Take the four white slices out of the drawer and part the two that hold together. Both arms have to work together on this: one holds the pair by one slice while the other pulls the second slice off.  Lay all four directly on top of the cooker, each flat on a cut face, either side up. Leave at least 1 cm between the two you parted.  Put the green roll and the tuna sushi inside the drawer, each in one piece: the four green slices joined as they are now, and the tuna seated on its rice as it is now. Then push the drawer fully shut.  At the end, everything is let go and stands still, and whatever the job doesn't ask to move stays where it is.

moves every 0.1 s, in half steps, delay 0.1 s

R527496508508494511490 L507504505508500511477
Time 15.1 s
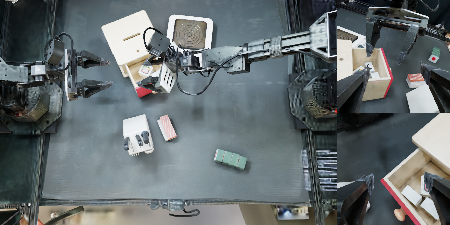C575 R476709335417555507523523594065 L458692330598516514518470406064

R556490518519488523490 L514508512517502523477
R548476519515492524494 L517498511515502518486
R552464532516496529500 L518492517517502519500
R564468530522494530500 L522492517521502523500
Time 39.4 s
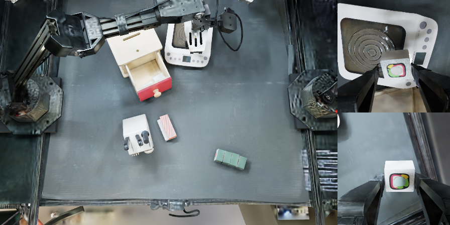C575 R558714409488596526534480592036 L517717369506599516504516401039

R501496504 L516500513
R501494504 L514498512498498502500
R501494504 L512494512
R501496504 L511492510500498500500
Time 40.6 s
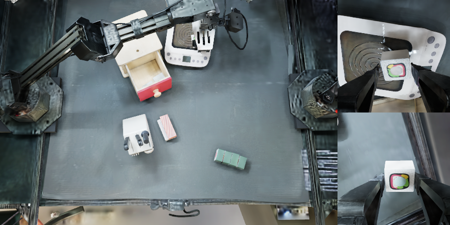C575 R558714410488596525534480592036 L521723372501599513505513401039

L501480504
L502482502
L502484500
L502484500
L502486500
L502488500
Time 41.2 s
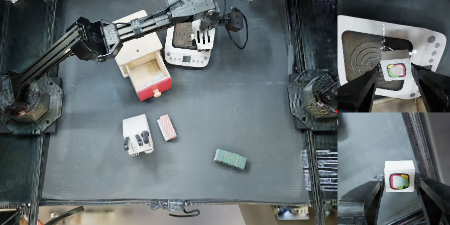C575 R558714410488596525534480592036 L521722372502599513505513401039

L502492500
L502496500
L502496500
hold
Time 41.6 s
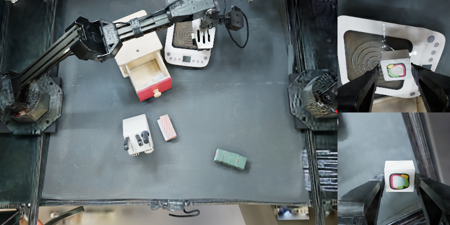C575 R558714410488596525534480592036 L522721372503599513505513401039

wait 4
L500508500
L500514500
L498520500
L496524499
L496526499
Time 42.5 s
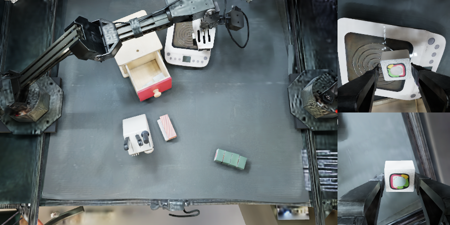C575 R558714410488596525534480592036 L522722372504599514505514401039

L496526499
L494522499
L494516499
L494512499
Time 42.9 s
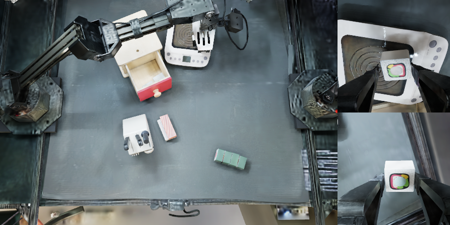C575 R558714410488596525534480592036 L522724372504599514504514401039

L496510499
L496510497
L494510499
L494510499
L496508497
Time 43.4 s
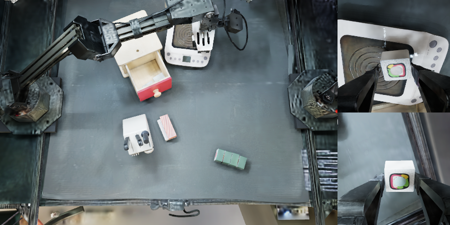C575 R558714410488596525534480592036 L522725372503599514504513401038

hold
hold
hold
hold
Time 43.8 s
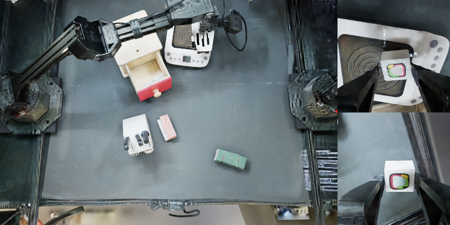C575 R558714410488596525534480592036 L521726372503599513505513401038

hold
hold
L500500500498500500514
L502498500498500500513
L502498500498500500508
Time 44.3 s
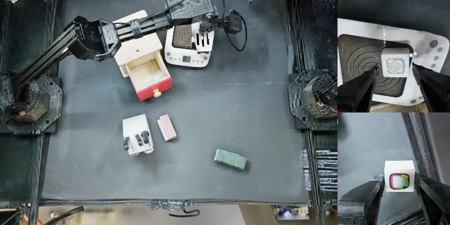C575 R558714410488596525534480592036 L521726372502599513505513401050

hold
hold
L500504500
L498476498
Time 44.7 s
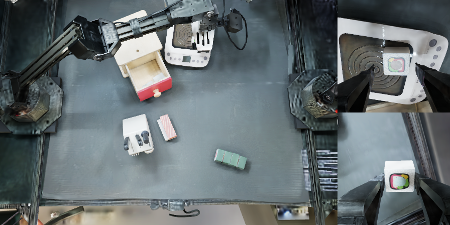C575 R558714410488596525534480592036 L522724372503599513505513401050

L497448491
L497442493
L477456476494494499500
L457474461488488498500
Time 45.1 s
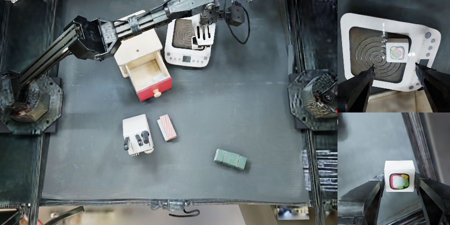C575 R558714410488596525534480592036 L520716371503599512507512401050

L444464453485482494500
R476504484497492495500 L439460448485482492500
R452506469493486493500 L435470446485480494500
R436510456489480492500 L433476446483480493500
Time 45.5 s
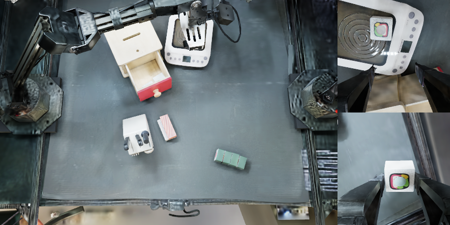C575 R557714410489596524533481593036 L512710364506600505517504401050

R449508464491484495500 L455488463488486496500
R453508465491486495500 L453496463488486496500
R449510464491484493500 L444504455486484496500
R438512456487480492500 L433502446483480493500
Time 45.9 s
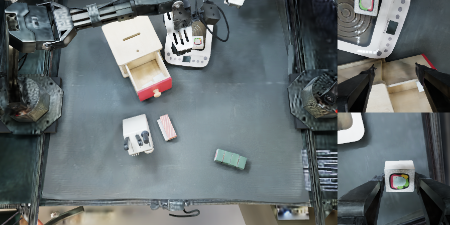C575 R548716404491598518524485596036 L503707357509600498526496404050

R451508464491484495500 L453502463488486496500
R453506465491486495500 L453512461488486496500
R451506464491484493500 L444520455486484498500
R445508459489482492500 L441518451484482496500
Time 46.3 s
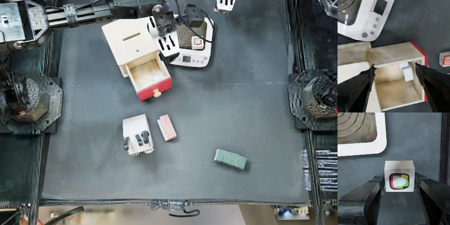C575 R539718398495599510513490599036 L493707349515599491536486408050

R453506463493484495500 L453518461486486498500
R460504468493486495500 L464522470492492501500
R465502475492488497500 L471526475496496501500
R467502475494490497500 L475526480
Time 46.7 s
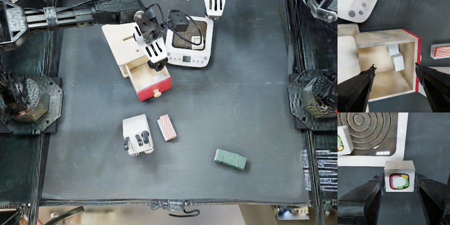C575 R532719393497600505505495600036 L487708344518598487542481411050

R471502477494492497500 L479524479
R475500478496492497500 L481524479495500503500
R479500481496492497500 L483522479495500505500
R480498483496492499500 L485520480
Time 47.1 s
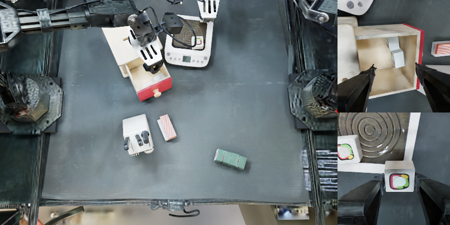C575 R528720391499600503501497600036 L484709342519597487543480412050

R480498483496492499500 L485520480
R482498483496494497500 L487520480
R484496483498494498500 L487520480
R488496486 L490518484
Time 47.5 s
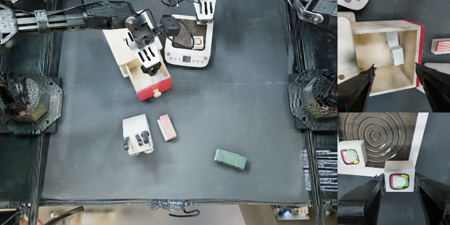C575 R525721389501600501499499600036 L483710341519597487543480412050

R491496491 L492516487
R497496491 L494516487
R497494493 L494516487
R497494493 L494516489
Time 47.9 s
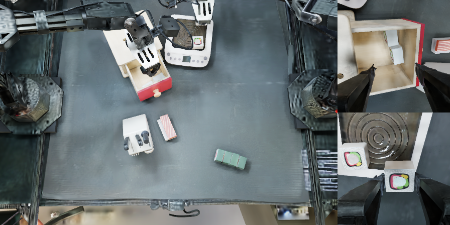C575 R525721389501600501498499600036 L482710341518597486543480412050

R497494493 L495514491
R497494493 L497510495
R499494496 L499508496
R498496498 L498508498
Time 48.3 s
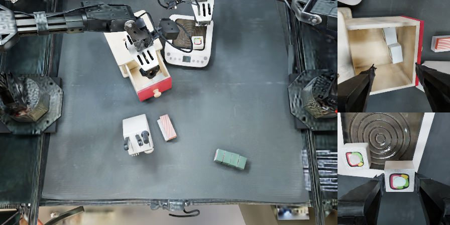C575 R524721388501600501497499600036 L482711340518597486543480412050

L498508500
L498508500
hold
hold
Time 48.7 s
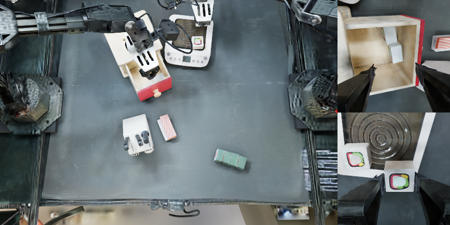C575 R524721388501600501497499600036 L482712339517598486543480412050

R500496500
hold
hold
hold
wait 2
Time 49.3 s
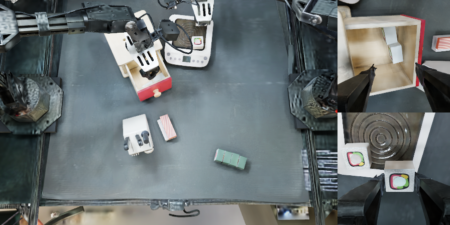C575 R524720388501600501497499600036 L482712339517598486543480412050

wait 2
R499528504 L516516502500500498494
R499550508 L528530504503500496494
R501554506 L528526504503500496488
R506550503 L530522502503502494488
R508538501 L530522504503502494488
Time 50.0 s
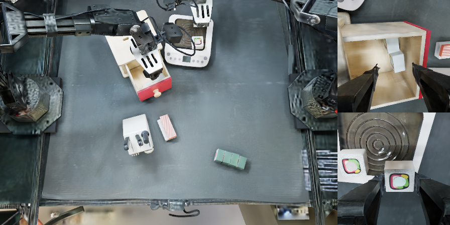C575 R523724389498600502497498600036 L484717340517598486543480412039

R508534501497502495500 L530518502503504494491
R508530499497502495500 L528512502503504494495
R508528499 L524506502503502494500
R508526499497502495500 L518504503503502494500
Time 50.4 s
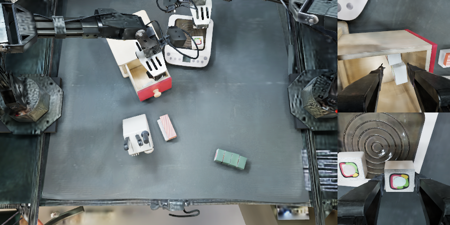C575 R523726389498600502497498600036 L487722340518598487543481412028

R508524499497502495500 L514506502
R508522499497502495500 L512508500
R506520499 L508510499
R506516501 L505510497
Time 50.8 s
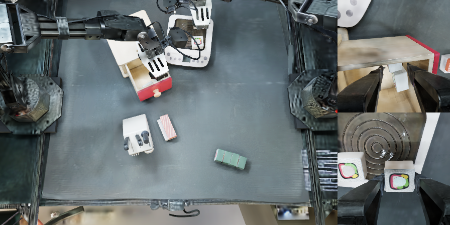C575 R523727389499600502497498600036 L489724341519597488542481412028

R506510501 L502504498
R504504503
R504502503
hold
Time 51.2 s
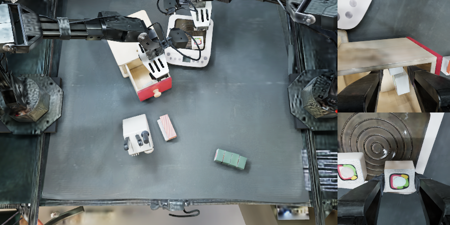C575 R524729389500600501497499600036 L489725341520597488542481411028

hold
hold
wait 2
L502506500
L502512500
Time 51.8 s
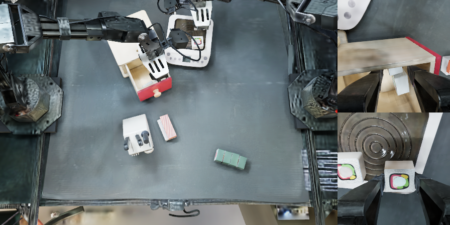C575 R524729389500600501497499600036 L489725341520597488541480411028

L500512498
L500514498
L500516498
L500514498
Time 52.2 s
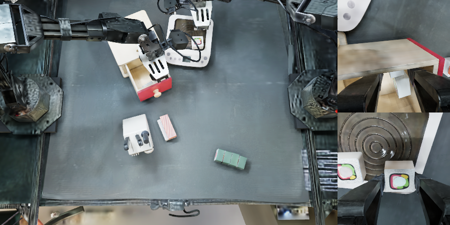C575 R524729389500600501497499600036 L489727341520597488541480411028

L500514498
L500516498
L500514500
L498510498
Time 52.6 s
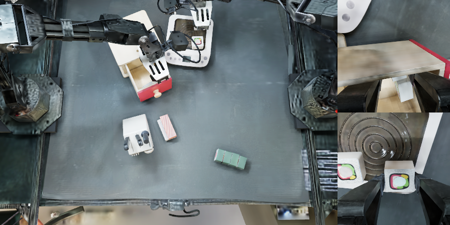C575 R524729389500600501497499600036 L490729341520597488541480411028

L498506498
L498506498
L498504498
L498504498
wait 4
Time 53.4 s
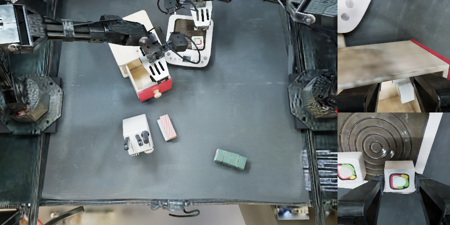C575 R524729389500600501497499600036 L489730341520597488542480411028

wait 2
R500500500500500500514 L500498500500500500495
R500500500500500500513 L500498500500500500495
R500500500500500500508 L500498500500500500492
L500498500500500500492
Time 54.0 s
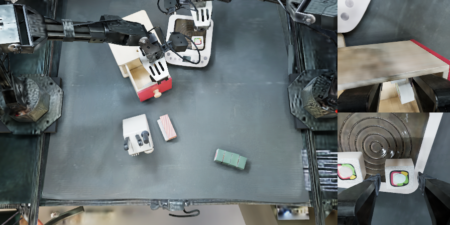C575 R524729389500600501497499600048 L489730341520597488542480411024

L502498500500500500495
L502498500500500500492
L502498500500500500495
L502498500500500500495
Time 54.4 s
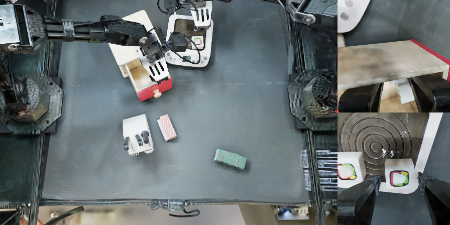C575 R524729389500600501497499600048 L489730341520597488542480411022

L502500500500500500495
L502498500500500500506
hold
hold
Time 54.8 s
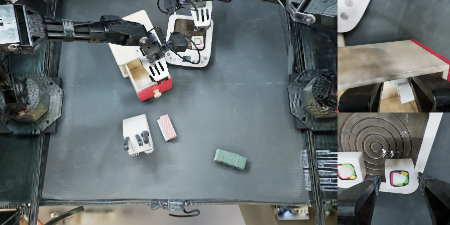C575 R524729389500600501497499600048 L489730340520597488541480411022

hold
hold
R500500500500500500507
R500500500500500500507
hold
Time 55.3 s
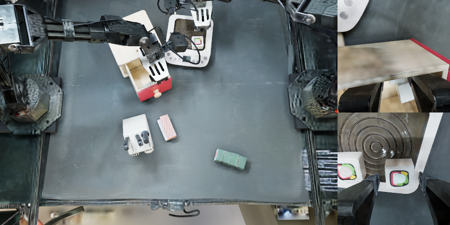C575 R524729389500600501497499600054 L489730340519597488541480411022

hold
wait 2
R502470500
R504440501
R502428502
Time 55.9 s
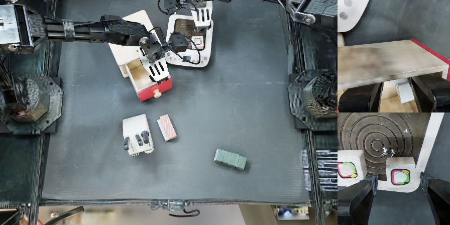C575 R525728388502600500497500600054 L489730340519597488541480411022

R525436506505490505500 L499492506
R552452504505482505500 L499484506
R574464503505478505500 L501476510
R552476502506486503500 L501480510
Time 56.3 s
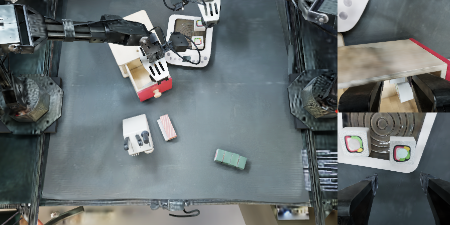C575 R531720388502600500491500600054 L489729340519597487541480411022

R553480500506486503500 L501454510
R563484495506482501500 L501430510
R577480497506478503500 L501408510
R556484502504486503500 L502426510501496494500
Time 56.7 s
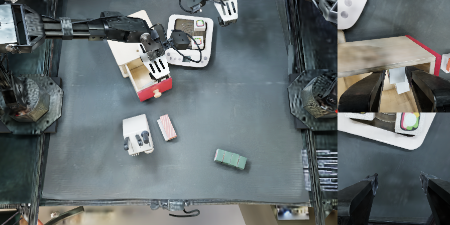C575 R544717388501600503479497598054 L489722340517598487540481411022

R550488493504482501500 L501424510501496494500
R549492481506476501500 L501414510
R554490476508472501500 L500400512
R550490465508466501500 L506414527516504500500
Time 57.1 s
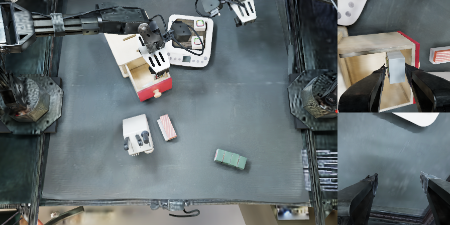C575 R553716386500600506467495594054 L490710340518597486540480411022

R546494452508460499500 L514430544529512506500
R535496441508454499500 L520450556537518510500
R526498435508452499500 L520472556539520512500
R517502430509452497500 L520484558540520514500
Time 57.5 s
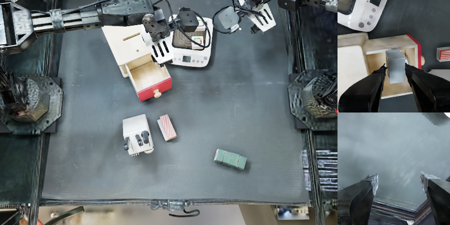C575 R561714377499599511444490583054 L493701348513599504533499405022

R511504429509454497500 L521484560542520514500
R507506426509454497500 L521488560542520514500
R505506426509452497500 L521490562543522512500
R501506423509452497500 L521496562542522514500
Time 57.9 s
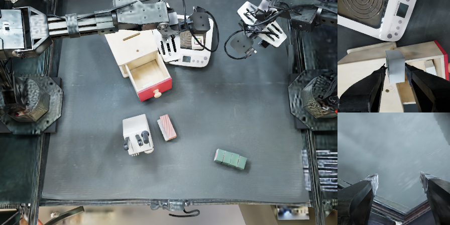C575 R562714365496599516425487564054 L497700358506596527518525405022

R500508421507452497500 L521500562543520512500
R497510423507452497500 L521506562543520512500
R495510422509452497500 L523512560541520512500
R494510420509452495500 L523518560543520512500
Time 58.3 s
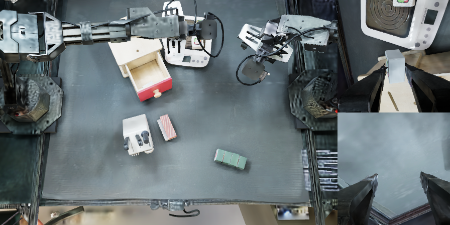C575 R562714352491598519410484541054 L501703367503587549503549413022

R494510420509452495500 L523522562543520512500
R492510420509452495500 L521528562543522512500
R492512420509454495500 L515538561542522514500
R490512418509454495500 L515540561542520514500
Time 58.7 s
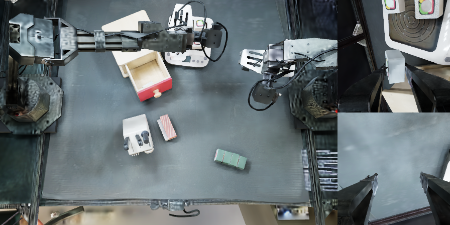C575 R560715338486597521402483513054 L506708377506573568487568428022

R490512420509454495500 L515540563542518514500
R489512422509454495500 L512552554536516514500
R491512424509456495500 L509560548533514511500
R496512447507470495500 L501544535521508507500
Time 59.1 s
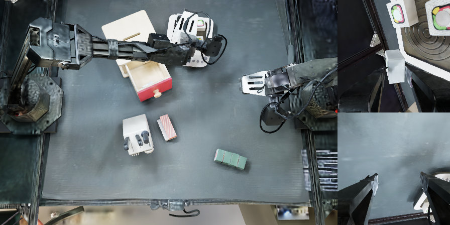C575 R557715324481596521402484486054 L510718385509557582474581447022

R496514445507468493500 L495532521512504504500
R493512438509462495500 L492526515
R489510422511454496500 L490518513
R484508415511452496500 L488506512
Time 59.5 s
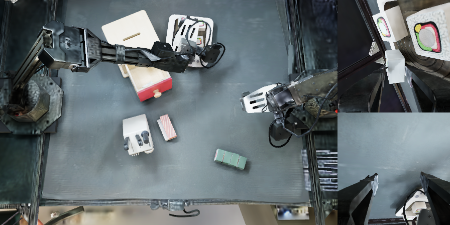C575 R557717314478595521407487465054 L511724386511554583471582451022

R482508414509452497500 L488496512
R484508417509452497500 L486494512
R484508417510452498500 L486494512
R484508415510452498500 L486496512
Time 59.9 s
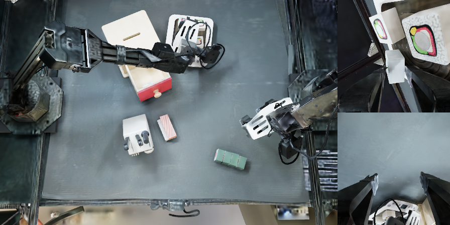C575 R555717300474595519420490441054 L511724386511553584471582451022

R485508413510452498500 L488496510
R486508415510452498500 L491494509
R490506442509468497500 L493494509
R492506446506472499500 L493496509
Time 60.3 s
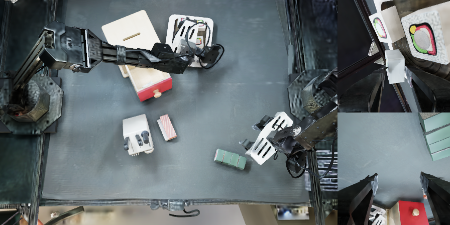C575 R553718287470594517437494422054 L511724387511553584471583452022

R490506448506472499500 L495496507
R492508444507470497500 L497496504
R496506461506478499500 L500494502
R495504467504482499500 L502496498
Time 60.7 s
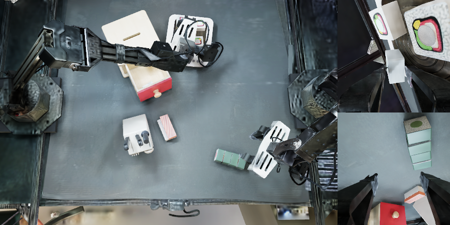C575 R552718280468594515448496415054 L510724388510553584472582451022

R495504467504482499500 L502496498
R495506467504482499500 L502496498
R497506469504484499500 L502496498
R496506473504484499500 L502498498
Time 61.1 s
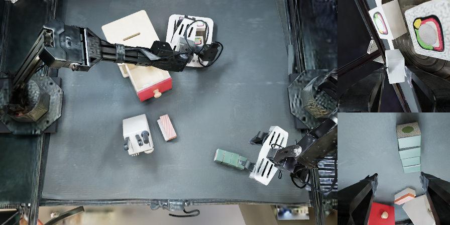C575 R551718276468594514455498411054 L509724388510553584472582451022

R496504473504486499500 L503498496
R496504473504486501500 L503496496
R498504473504486501500 L503498496
R501504482504488499500 L502498498
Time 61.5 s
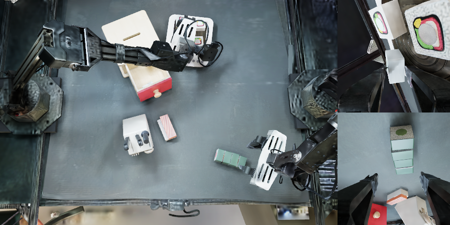C575 R550719273467593514460499408054 L509724388510553584472582451022

R500504486502492498500 L502498498
R499504490 L502498498
R499504492 L502496498
R499506492 L502496498
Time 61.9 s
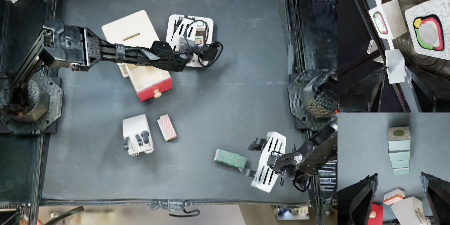C575 R550718272467593513461499408054 L509724388510553584472582451022

R499506492 L502496498
R499502492
R501502496
hold
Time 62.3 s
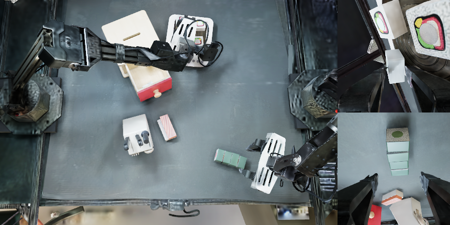C575 R550719272467593513463500407054 L509724388510553584472582451022

hold
hold
L500500500500500500514
L500500500500500500512
